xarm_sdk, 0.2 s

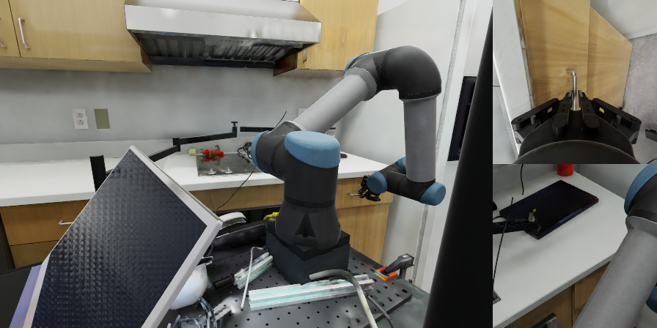R 301 -620 95, 73 -18 -66, -65 15 -75, 13. Camera -387 362 503, 86 -45 -24, -46 -89 0
arm.set_servo_cartesian([301.4, -619.8, 94.7, -131.6, -0.4, -103.2])
arm.set_gripper_position(132)

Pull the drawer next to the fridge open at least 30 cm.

arm.set_servo_cartesian([281.6, -614.9, 92.6, -131.7, -0.3, -103.2])
arm.set_gripper_position(131)
